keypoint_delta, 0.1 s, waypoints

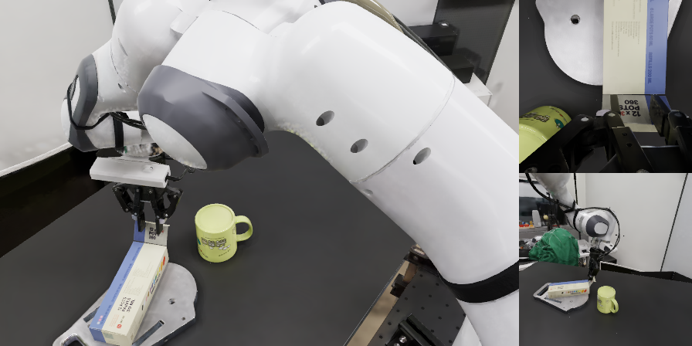R -220 741 665, -3 96 -27, -98 2 19, 34. Camera 851, 0 67 74, 100 0 0

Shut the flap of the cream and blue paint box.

R502518521501502503492501505
